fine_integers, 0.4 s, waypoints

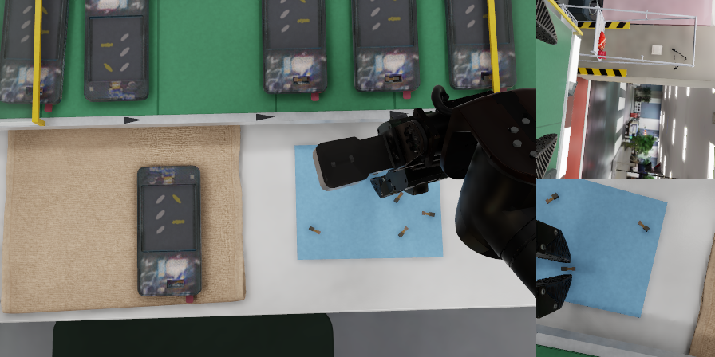R 443 -329 23, -4 17 -98, 97 23 0, 15. L 497 362 165, 100 9 -4, 9 -99 8, 95. Camera 341 -201 840, 12 2 -99, -2 -100 -3
44268,-32854,2348,-18657,-23533,-1670,1485,49666,36154,16476,-22483,-1849,-21736,9452

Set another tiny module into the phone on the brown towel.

44351,-32850,1827,-18656,-23537,-1677,0,49666,36155,16477,-22483,-1849,-21736,9460
